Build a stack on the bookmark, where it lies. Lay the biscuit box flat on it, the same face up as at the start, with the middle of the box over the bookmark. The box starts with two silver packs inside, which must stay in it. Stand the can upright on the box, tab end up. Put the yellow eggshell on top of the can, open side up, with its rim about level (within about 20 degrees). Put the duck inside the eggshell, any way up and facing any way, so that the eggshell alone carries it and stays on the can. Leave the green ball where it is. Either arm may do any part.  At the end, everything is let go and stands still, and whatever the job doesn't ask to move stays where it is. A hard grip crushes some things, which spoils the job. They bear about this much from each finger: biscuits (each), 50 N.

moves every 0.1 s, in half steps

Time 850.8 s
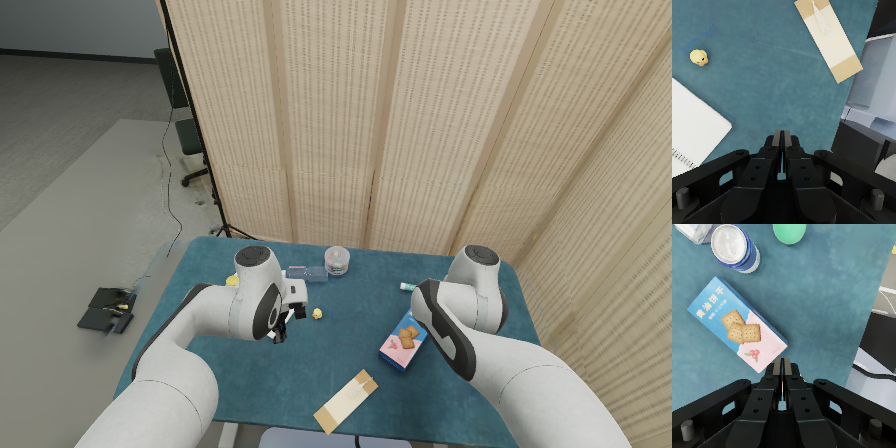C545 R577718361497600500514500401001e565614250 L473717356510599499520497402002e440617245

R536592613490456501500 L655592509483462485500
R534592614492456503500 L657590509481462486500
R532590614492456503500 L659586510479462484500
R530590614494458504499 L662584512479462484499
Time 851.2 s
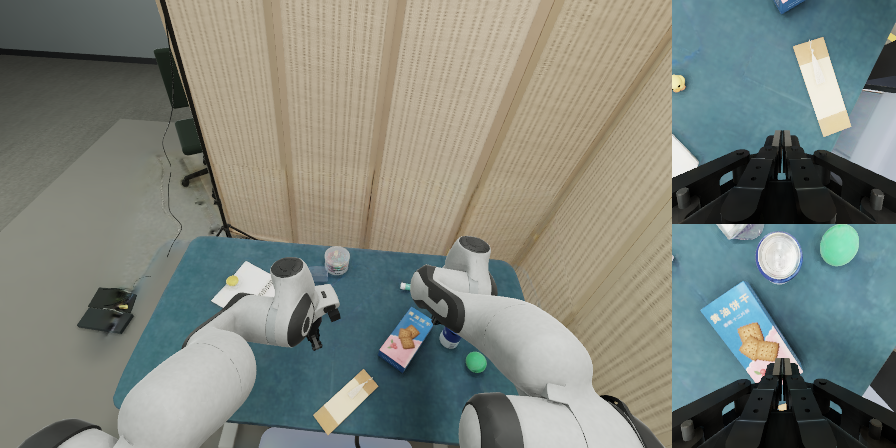C545 R583730376497600496536497407001e568614273 L496728356518598496537489408002e444614260

R528590614495458506499 L664586514479462484499
R526590614495458508499 L666586516477462484499
R528592614497460508499 L668588514475462484499
R530592616497460508499 L668590514475462484499
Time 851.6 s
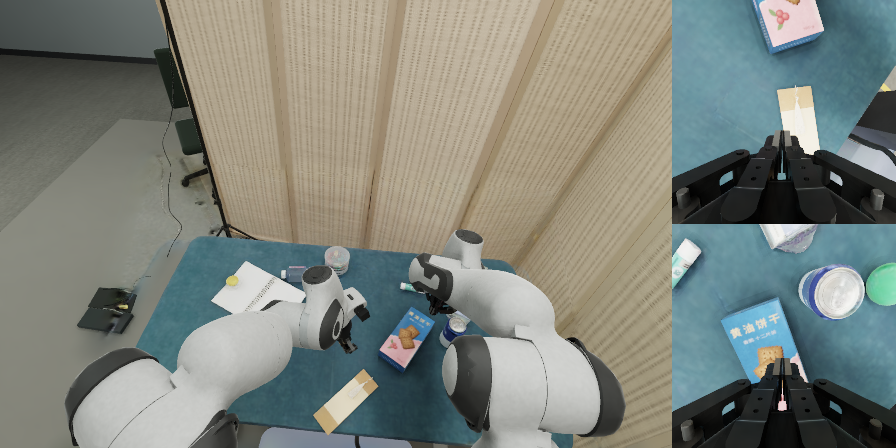C545 R586741391495600493555497416001e569619294 L518739357526596492553478418002e450614278

R532594612497460506499 L668590514475462486499
R533598610497458508499 L668592514475462486499
R526598590499462508499 L653598511473464486499
R518596571499466508499 L639604510473464486499
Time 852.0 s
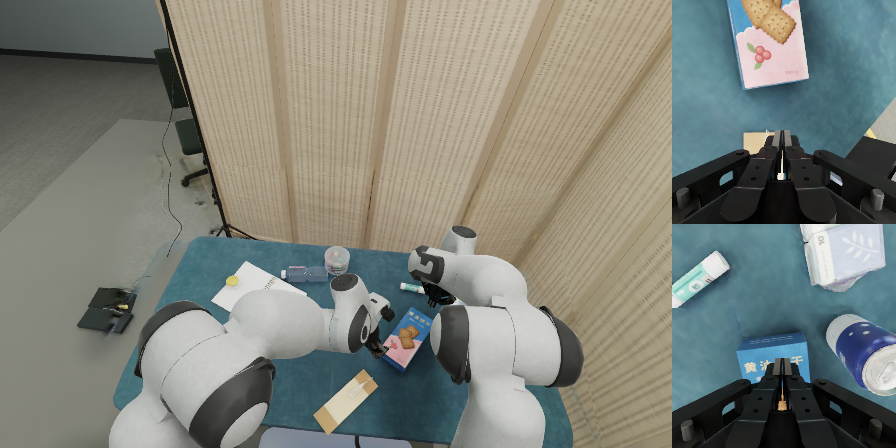C545 R591754404495599491571497429001e570628310 L540750357534593487565467431002e458619297

R508580547499474508499 L597598510477470488499
R501562530501480508499 L563590511481476492499
R496538520501488508499 L535562509487484493499
R495520514503494506499 L521534506494490497499
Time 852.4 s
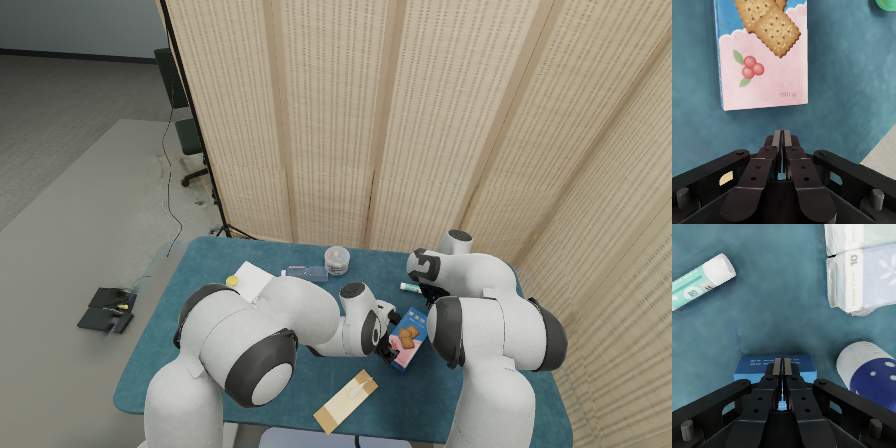C545 R592762407495599489577497436001e572634318 L549762358538591483570460441002e464626310

R495508512503496506499 L516514505496494496499
R495506510503498506499 L512504503498496496499
R495508508 L512502501
R495508506 L510504499
